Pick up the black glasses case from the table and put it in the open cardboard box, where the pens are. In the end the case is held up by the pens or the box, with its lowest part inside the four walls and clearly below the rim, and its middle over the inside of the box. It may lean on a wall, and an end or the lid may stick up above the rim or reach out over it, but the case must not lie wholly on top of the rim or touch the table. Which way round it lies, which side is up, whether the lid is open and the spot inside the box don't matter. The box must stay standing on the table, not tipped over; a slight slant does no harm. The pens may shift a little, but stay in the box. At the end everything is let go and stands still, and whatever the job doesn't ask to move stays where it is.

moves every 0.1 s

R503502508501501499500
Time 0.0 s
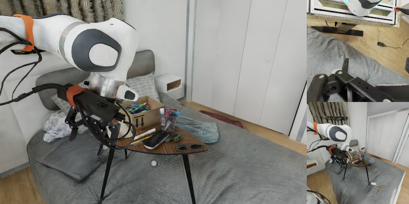C524 R452584365464592484410470531088e399517287

R507505515502501498500
R512509528503502496500
R516512538505503495500
R513511538504504496500
R514512541505505495500
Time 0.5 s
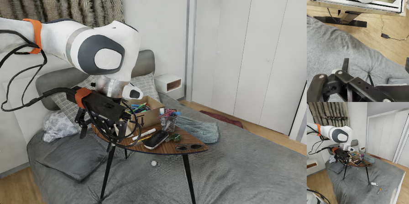C524 R457587374469594490409473531088e401516290

R515512544506506493500
R517512547507507492500
R511508535505505494500
R510510535506506494500
R512511538507507493500
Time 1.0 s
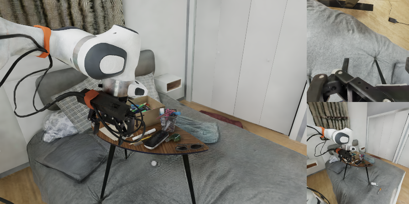C524 R463591388477597499409479535088e403514295

R514513544509508491500
R509511533506506493500
R509512534507506493500
R511513537508507492500
R514515542510508491500
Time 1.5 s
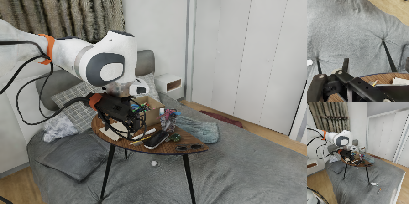C524 R469595401489599511409486539088e404513299

R509513532507506494500
R509514532507506493500
R511514536508507492500
R514516541510508491500
R509513531507506494500
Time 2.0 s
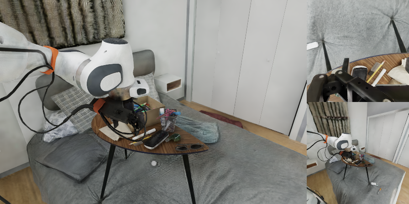C524 R475600414501598522411491544088e406513303

R510515531507506494500
R513516534507507493500
R515518539509508491500
R510516530506506493500
R511518531505505493500
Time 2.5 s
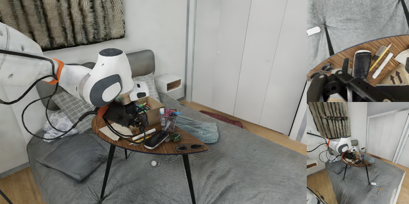C524 R480605426512594531413494549088e408512310

R515518532506506492500
R518520537507506491500
R514518528505505494500
R514521529504504495500
R517521531504505494500
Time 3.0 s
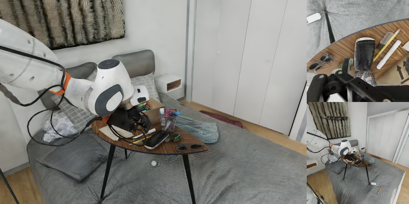C524 R485611437521590538416497554088e412512320

R520522536505505493500
R517518530503504495500
R517519529502503497500
R517517526
R517515524
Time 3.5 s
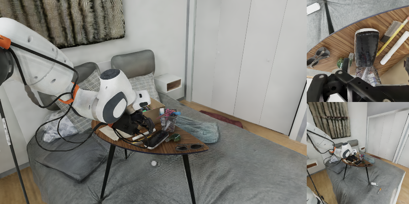C524 R489618446527587541417499556088e417513331

R515514522
R513513519
R510509514
R509508512
R508507510
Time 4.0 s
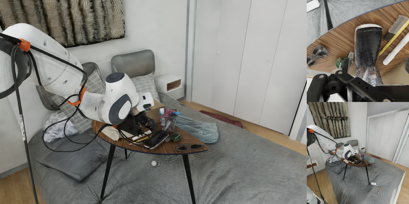C524 R492622451528587540418500557088e420515337

R507507510
R506508510
R506508511
R506508510
R505505508
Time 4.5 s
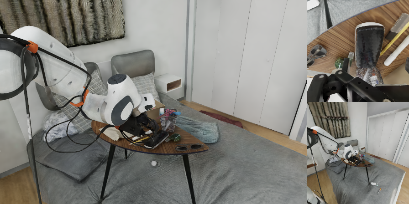C524 R494624453528587540417501556088e421516340

R504504506
R503502505
R502501504
R502501504
R502501504
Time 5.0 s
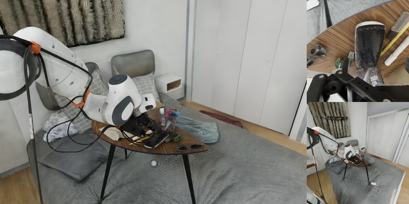C524 R494624454528587540418500557088e422517341

R501501503
R501501502
hold
hold
hold
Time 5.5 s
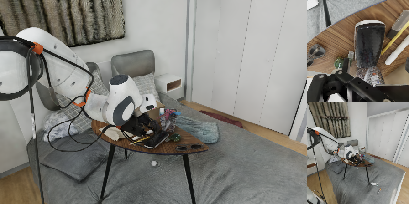C524 R495625454528587541418500557088e423518343

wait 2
R502508502501500499500
R504516504
R508529509
R511540513
R511536513
R512535516
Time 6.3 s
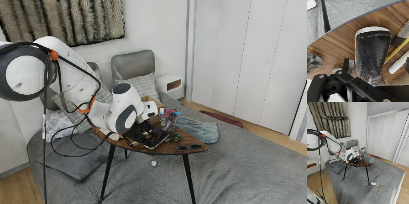C524 R497635457528587541419499558088e426521349

R513532517
R512526516
R510521513
R508514510
R506509507
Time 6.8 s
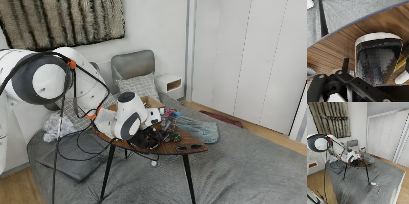C524 R499644461528587541419499559088e430526356

R504504505
R503501503
R502499502
R502499501
R501499500500498499460
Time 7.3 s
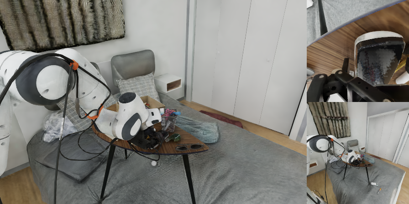C524 R500644462529587541419499559087e431527358

R501500500500498499460
R501500500500498499460
R501500500500499499460
R500500500500499499460
R500500500500500500460
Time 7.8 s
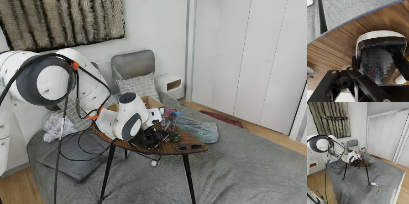C524 R501644462529586541418500557066e431527357

R500500499500500500460
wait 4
R498497497
R496493495
R491487491
R487482486
R476477477
R466473470
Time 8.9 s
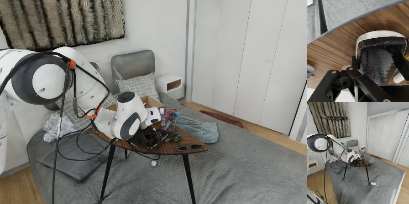C524 R499642461529586542418500557066e430525355

R470477473
R464477471
R461479470500503500490
R463482472500503500490
R462480476501504500490
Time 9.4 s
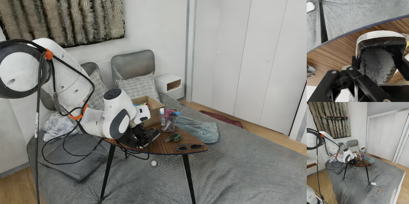C524 R488637454529586541418501557066e422519347

R462477481501505501490
R465471490501506501490
R467467496501507501490
R475468501500508501490
R482470503500508501490
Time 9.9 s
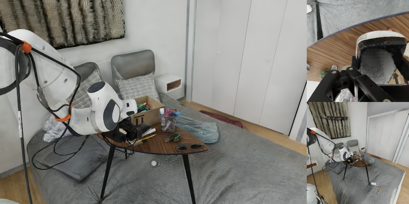C524 R477629454531585541420500560066e417516340

R491478500499506501490
R498485498499505500490
R501490495499504500490
R502493494499503500490
R501494494498503500490
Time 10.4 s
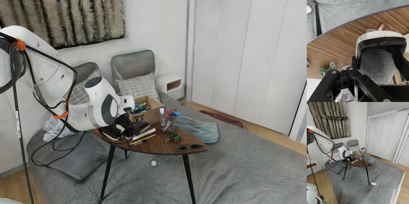C524 R475626455532585541422499562066e416515338

R500494495498503500490
R500493496
R499494498
R500496498
hold
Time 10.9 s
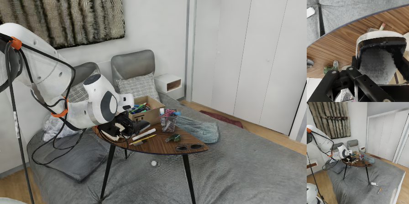C524 R475624454533586539424500564066e416514336

hold
R499502500
R499502500
R499502500
R500502500
R500502500
R500502500
R500502500
R500502500
R501497508
R502493516501501500490
R504485529501503499490
R505480540501505499490
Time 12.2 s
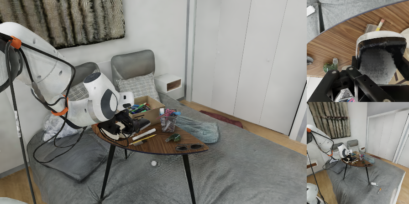C524 R476621457534586539424500565066e415515337

R505480542500506500490
R504482547500507500490
R505483550500508500490
R505484554501509500490
R504489544501507500490
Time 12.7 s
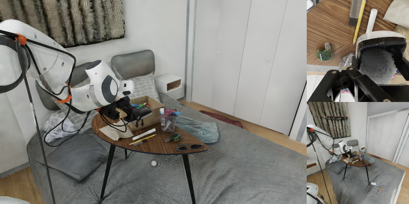C524 R477613470538585537430500571066e414517345

R504492546501507500490
R504495548500508500490
R504494554500509500490
R502496546500507500490
R501499549501507500490
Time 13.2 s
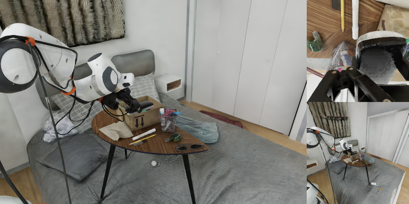C524 R478610484542584534436501577066e413522356

R500502551501508500490
R500503556501509500490
R500504547500507501490
R499509549500506501490
R499512551500505501490
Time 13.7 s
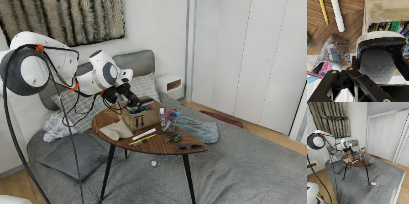C524 R477609498545584531443501582066e412530367

R499514556501506501490
R499514545501504501490
R498521545501503501490
R498527545
R498525538
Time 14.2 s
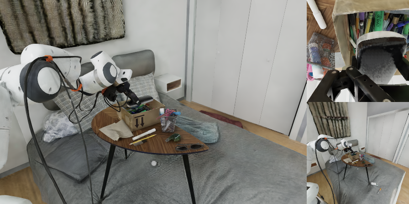C524 R475613511548583529447501585066e412541378

R498533535
R499539530
R500541524
R501540519
R502533514501500503490
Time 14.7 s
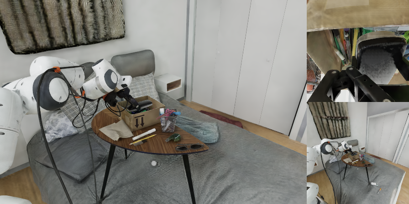C524 R474624518549583528447503585066e412550386

R502526512501500503490
R501519511502500503490
R500515510503500503490
R500512509503499504490
R500512508502499503490
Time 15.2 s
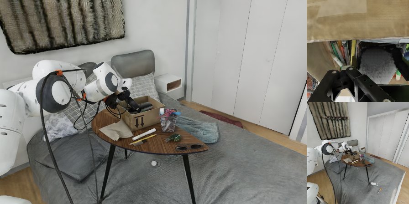C524 R475627519549583527448503585066e413553387

R500512508502499503523
R500512508502499503523
R500512508502499503523
R500511508502499503515
R501510507502499503506
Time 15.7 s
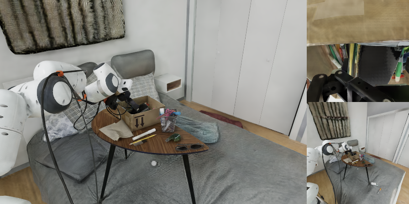C524 R474629520548583528448501585088e413554388

R501507505
R501504503
R499500502
R498498501
R498498500
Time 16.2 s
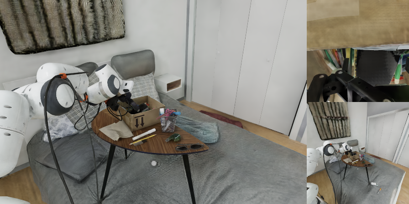C524 R475630521546584530448499585088e414555388

R499499498
R500500497
R497494495
R493488493
R487476489
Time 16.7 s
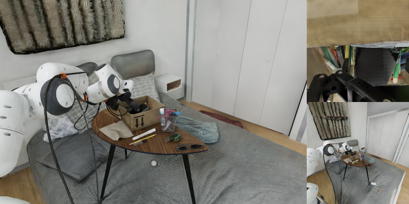C524 R474629522546583530447499585088e414555388

R481466485
R473452478
R469443470497501500500
R468441465496502500500
R471442462496502499500
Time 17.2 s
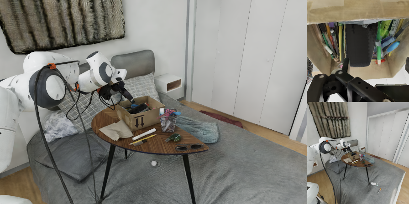C524 R464612521545583532446497584088e410546383

R478454464496502499500
R485465467497502499500
R493482472497503498500
R500493477497503498500
R503500480497503498500
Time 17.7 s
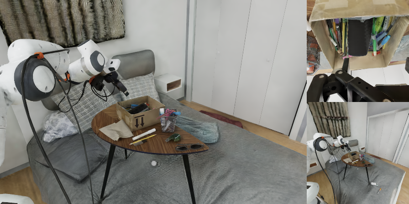C524 R459600516544584532445497584088e407538377

R504502483497503498500
R503501484497503498500
R503499485498503498500
R501498487498502498500
R500497490
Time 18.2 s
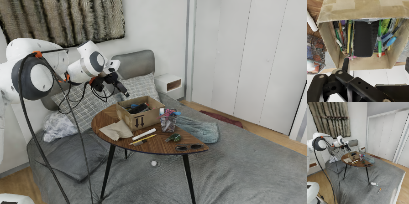C524 R460601513546584529446500584088e407537376

R499498494
R499499497
hold
R501501502
R501501503
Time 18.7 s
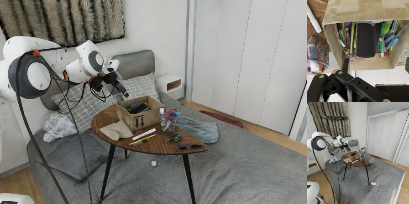C524 R459600511546584528447500585088e406536374

R501500503
R501500503
R501500503
R501500503
R501500503
R501500503
R501500503
R501500503
R501500503
R501500503
R501500503
R501500503
R501501502
R501501502
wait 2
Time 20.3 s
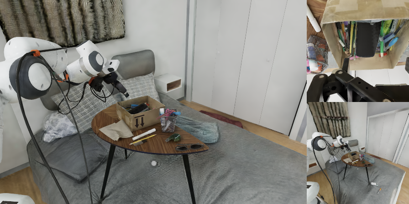C524 R460601512547584529447501585088e406536375

done
